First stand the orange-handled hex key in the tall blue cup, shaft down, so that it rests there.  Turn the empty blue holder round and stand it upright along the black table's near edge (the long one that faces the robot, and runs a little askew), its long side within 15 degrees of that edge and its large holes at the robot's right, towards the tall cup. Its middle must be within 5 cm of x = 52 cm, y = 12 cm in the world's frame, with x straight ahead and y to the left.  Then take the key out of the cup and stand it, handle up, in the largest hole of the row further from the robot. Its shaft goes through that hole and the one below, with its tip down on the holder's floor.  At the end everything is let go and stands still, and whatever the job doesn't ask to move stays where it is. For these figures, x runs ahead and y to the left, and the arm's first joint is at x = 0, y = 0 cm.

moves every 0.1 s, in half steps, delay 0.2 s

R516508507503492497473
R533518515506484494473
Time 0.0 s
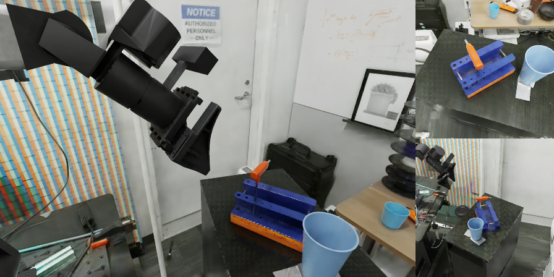C525 R493552334565568534548498412074

R547538526507472493485
R554568524504466499507
R539588520497466506500
R533596523497464509500
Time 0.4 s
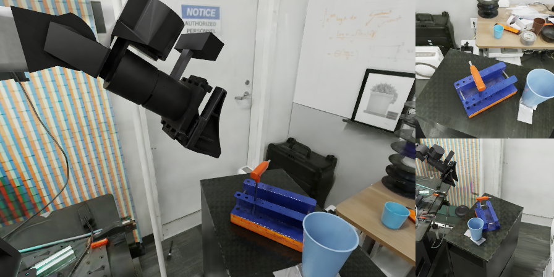C525 R501548338570556543553498415047

R534586525500462506500
R534580522501464504500
R514574514499474507500
R507568513499476507500
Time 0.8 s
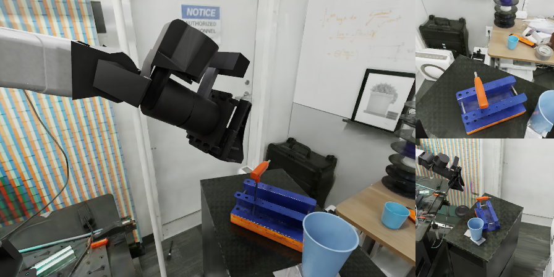C525 R511554342565552555565498424046

R509564511500480506500
R513568507499482507500
R509568503497484509500
R504564501497486509500
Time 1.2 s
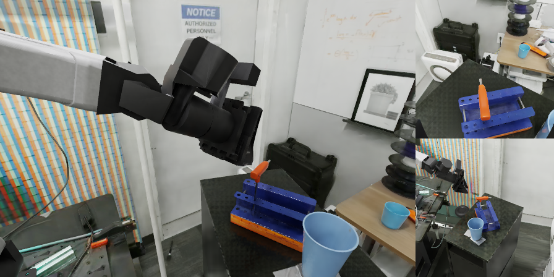C525 R515557345561548563573497432046

R506556500497488509500
R506556500497488509500
R508554500497490509500
R510546501499490504500
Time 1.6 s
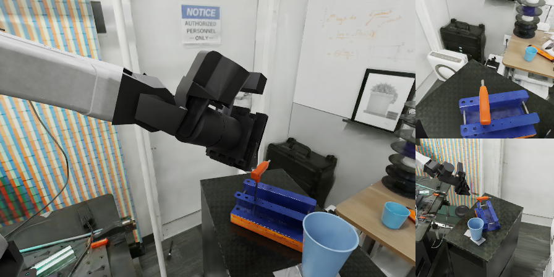C525 R517561346557548567577498436046

R507538498499492504500
R503534497497494506500
R500534494497496506500
R501532496497498506500
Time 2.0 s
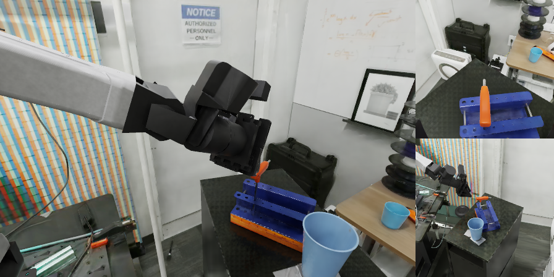C525 R519563347554547570580498439046

R501532493496498507500
R501532493496500507500
R500528494497500506500
R499518496
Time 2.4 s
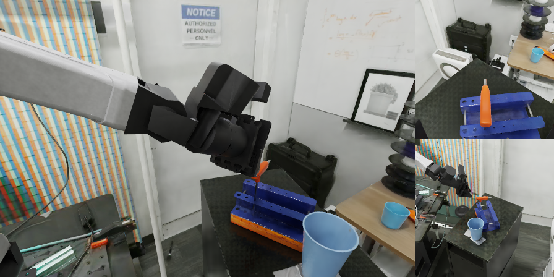C525 R519564347553548570580498440046

R497512497
R497512497
R496512499
R496510499
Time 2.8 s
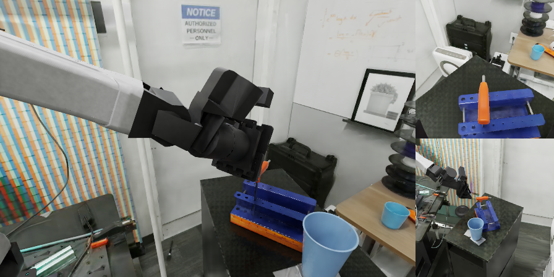C525 R519566346553549570580499440046

R496508499
R496508499
R496506499
R497504500
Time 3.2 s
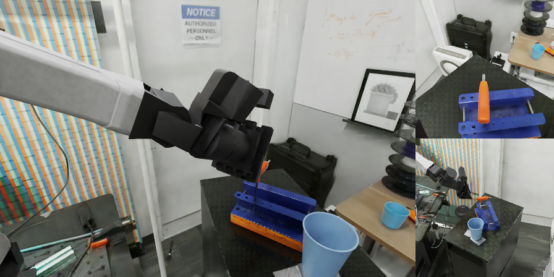C525 R519566346553549570580499440046

hold
hold
hold
R507506510
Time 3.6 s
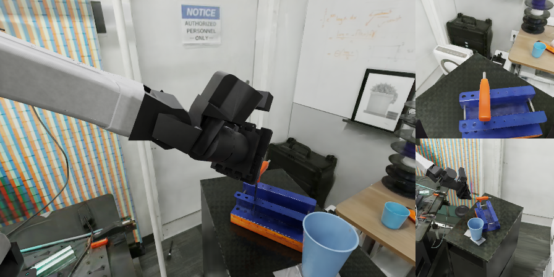C525 R519567346552550569580499440046

R516514521
R525526535
R528526540
R528516543
R525494535
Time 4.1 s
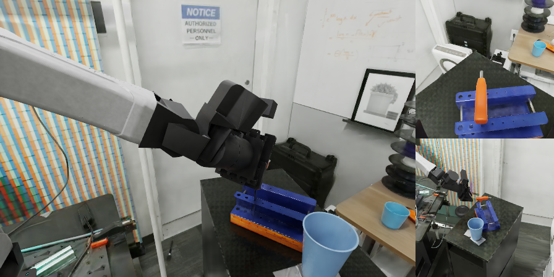C525 R521572348552550569580500440046

R527480532501502493500
R530472532503502491500
R532474533503502491500
R527480532501502493500
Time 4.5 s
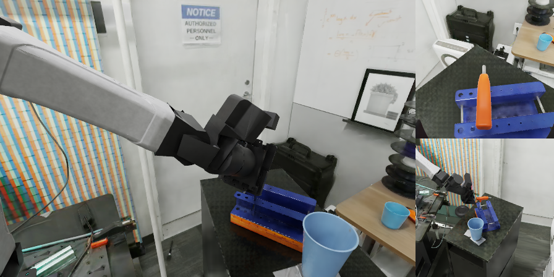C525 R523577351550553569580501441046

R525480529503502494500
R525478529504502493500
R526476531504502493500
R525476529503502491500
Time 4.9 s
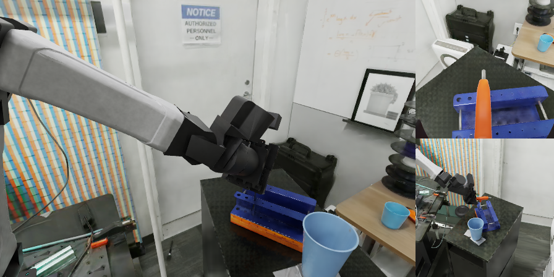C525 R524579353550553569581501441046

R522474526503502491500
R519472521501502493500
R519470518503502494500
R517468517504502493500
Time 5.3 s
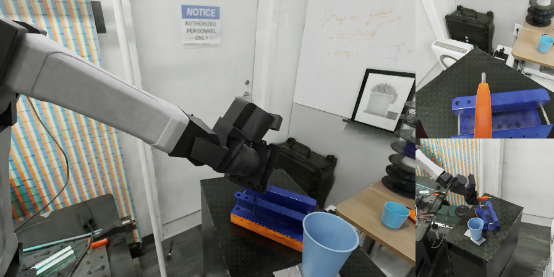C525 R526580355550553569581500441046

R514472517503502494500
R513474515503502494500
R512476514
R506486508
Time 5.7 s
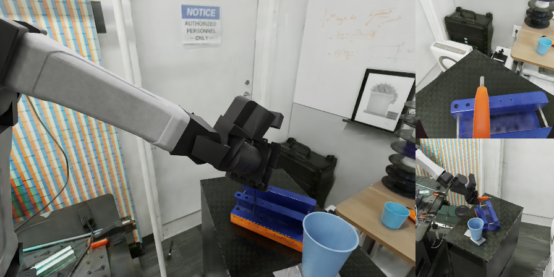C525 R527578356551552569580500440046

R504494504
hold
hold
R499500501500500500460
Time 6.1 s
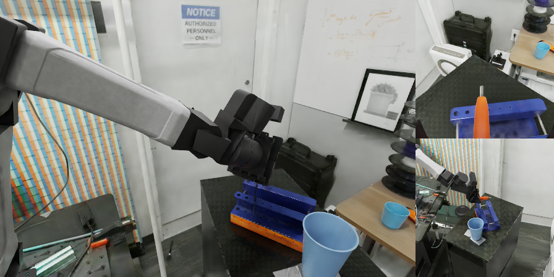C525 R528576357552550569580499440046

R499500501500500500460
R499500501500500500469
R501500499500500500485
R501500499500500500486
